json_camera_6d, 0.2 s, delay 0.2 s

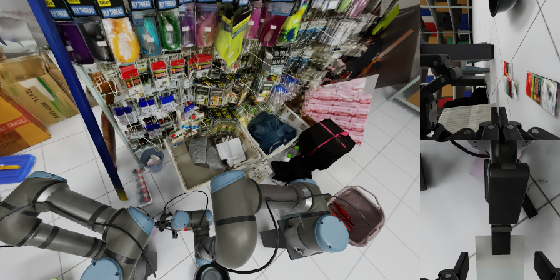R -214 521 982, -28 51 81, 1 -85 53, 76. L -232 527 993, 97 15 21, -26 53 81, 3. Camera 1250, 8 -54 -84
{"right": {"position": [-0.214, 0.521, 0.982], "rotation": [-0.960, -0.158, -0.232, 0.011, -0.847, 0.532], "gripper": 0.076}, "left": {"position": [-0.232, 0.527, 0.993], "rotation": [-0.006, 0.837, -0.547, -0.258, 0.527, 0.810], "gripper": 0.003}}

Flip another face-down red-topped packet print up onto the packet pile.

{"right": {"position": [-0.174, 0.504, 0.956], "rotation": [-0.959, -0.159, -0.233, 0.011, -0.847, 0.532], "gripper": 0.077}, "left": {"position": [-0.232, 0.528, 0.993], "rotation": [-0.007, 0.836, -0.548, -0.258, 0.528, 0.809], "gripper": 0.000}}
